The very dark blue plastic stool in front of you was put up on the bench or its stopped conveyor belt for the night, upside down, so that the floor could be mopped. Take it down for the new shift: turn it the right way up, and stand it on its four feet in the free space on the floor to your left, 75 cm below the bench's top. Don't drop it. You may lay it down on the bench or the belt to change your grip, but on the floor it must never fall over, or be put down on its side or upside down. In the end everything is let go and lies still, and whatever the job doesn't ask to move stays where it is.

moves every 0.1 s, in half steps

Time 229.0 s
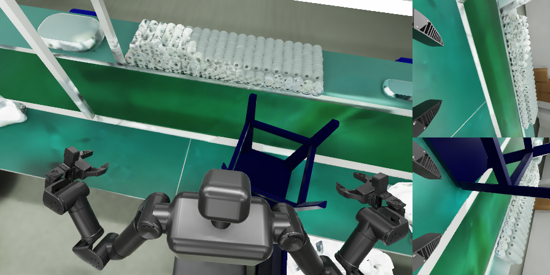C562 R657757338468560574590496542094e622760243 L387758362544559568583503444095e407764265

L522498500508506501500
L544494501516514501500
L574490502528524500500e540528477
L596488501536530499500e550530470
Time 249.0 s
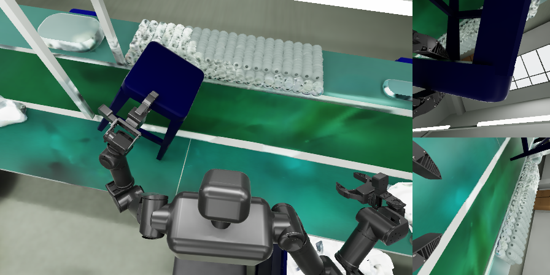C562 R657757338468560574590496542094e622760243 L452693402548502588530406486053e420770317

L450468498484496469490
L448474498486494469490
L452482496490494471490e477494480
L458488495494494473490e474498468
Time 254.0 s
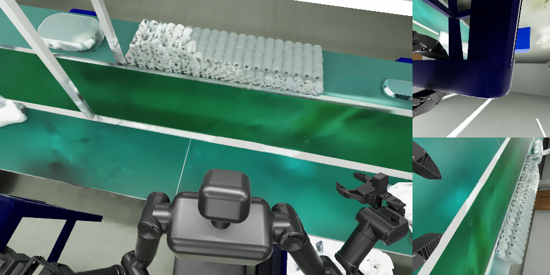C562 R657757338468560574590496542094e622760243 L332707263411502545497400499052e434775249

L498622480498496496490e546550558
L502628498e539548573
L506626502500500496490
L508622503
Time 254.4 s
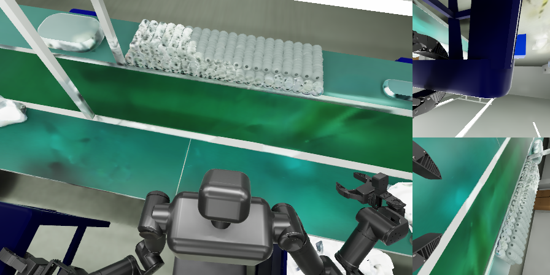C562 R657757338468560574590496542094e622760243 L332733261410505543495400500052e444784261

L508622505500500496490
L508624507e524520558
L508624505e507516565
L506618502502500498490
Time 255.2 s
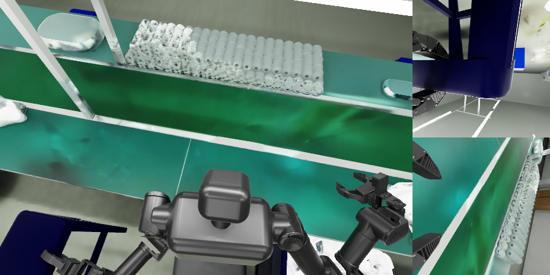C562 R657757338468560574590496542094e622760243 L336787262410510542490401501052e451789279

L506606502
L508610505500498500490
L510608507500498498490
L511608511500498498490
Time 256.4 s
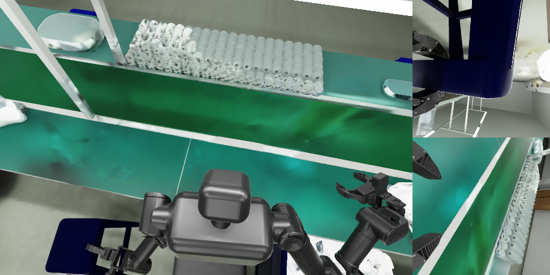C562 R657757338468560574590496542094e622760243 L348861273406517528482402501052e453789287

L523582544500490496490e468496520
L512560533504488498490
L508550523502490498490
L509540515
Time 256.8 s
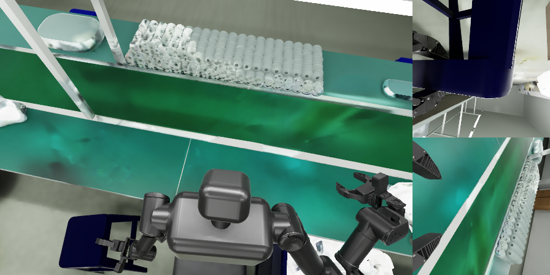C562 R657757338468560574590496542094e622760243 L353874281404519521480402497052e448789289

L505530508498496500490
L500518502e475496486
L500516502
L500514496
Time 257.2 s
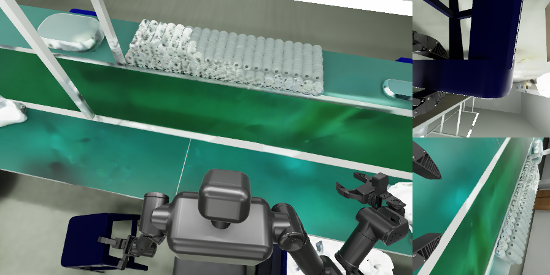C562 R657757338468560574590496542094e622760243 L353877283403517519482402497052e444788286

L502512494
L502510496498500494490e502500502
L502510496498500494490e504500504
L504510496
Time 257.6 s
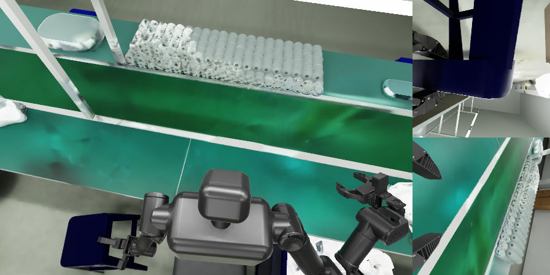C562 R657757338468560574590496542094e622760243 L352877283403517518482402497052e444788287

L504510496
L504510498
L504510498
L514500507498502502522
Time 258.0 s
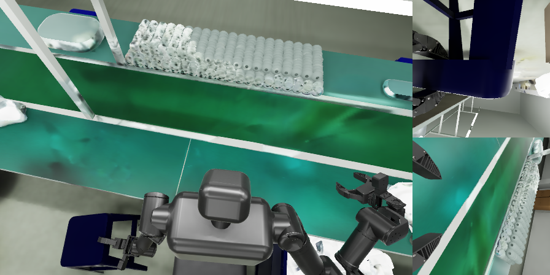C562 R657757338468560574590496542094e622760243 L353877283403517518482402497052e444788287

L523490516496502506522
L535500519494504500540
L539512515495504492530
L555538510491502483519
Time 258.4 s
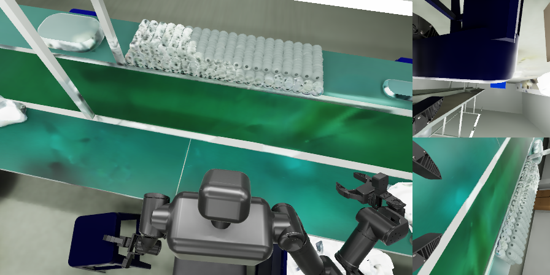C562 R657757338468560574590496542094e622760243 L360878286404519519481402501090e450789292

L568558509490502479508e518500523
L570566507490502479500e507500513
L562562499491498481500
L558570500492500477500
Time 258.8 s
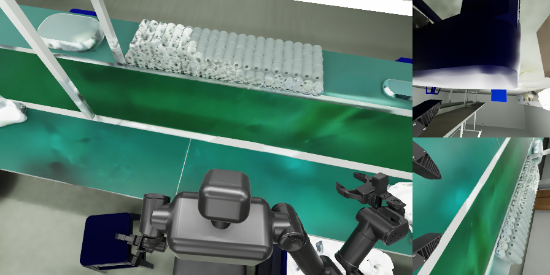C562 R657757338468560574590496542094e622760243 L374890288407533518468406507095e453789294

L556578498492502473500
L556546496495506484500
L558512498498510494500
L576500504498520498500
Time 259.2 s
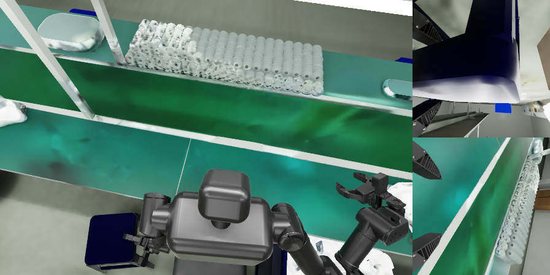C562 R657757338468560574590496542094e622760243 L385896289411540523462408512095e455789292

L580494506500526500500
L569490495500522500500
L557488494500522502500
L538494497500516500500
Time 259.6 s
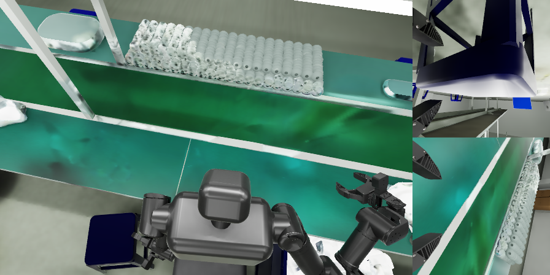C562 R657757338468560574590496542094e622760243 L397893290415536539468407516095e457789293

L525504492498510498500
L515506493498504498500
L510508495
L508510497
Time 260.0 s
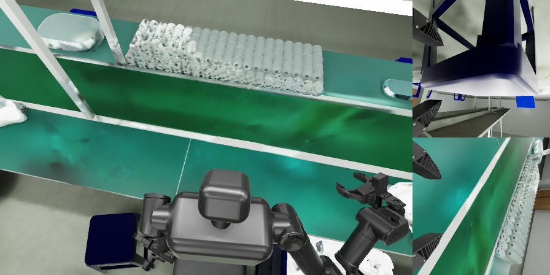C562 R657757338468560574590496542094e622760243 L398892290416535541469406517095e458789291

L508510497
L508508495
L506508494
L506506498
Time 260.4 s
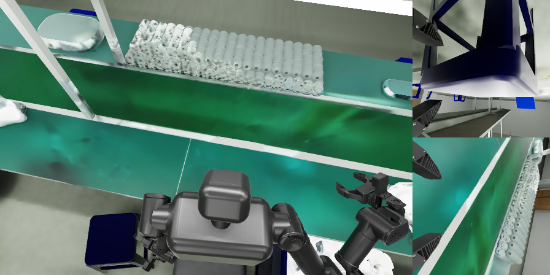C562 R657757338468560574590496542094e622760243 L399893289416536541469407517095e458789291

L504504500
hold
hold
hold
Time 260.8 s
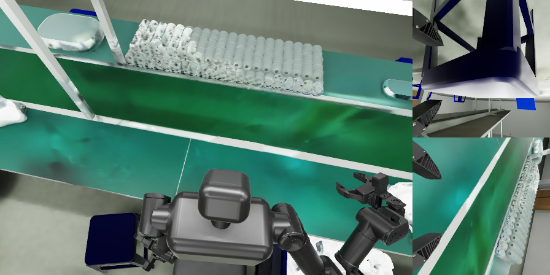C562 R657757338468560574590496542094e622760243 L399893289416537541468407518095e458789291

hold
hold
hold
hold
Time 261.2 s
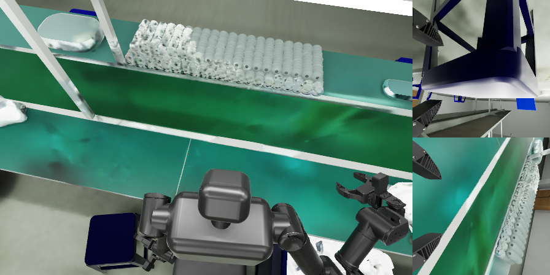C562 R657757338468560574590496542094e622760243 L399893289416537541468407518095e458789291

hold
hold
hold
hold
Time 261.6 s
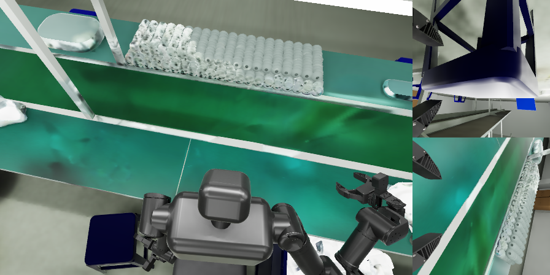C562 R657757338468560574590496542094e622760243 L399893289416537541468407518095e458789291

done
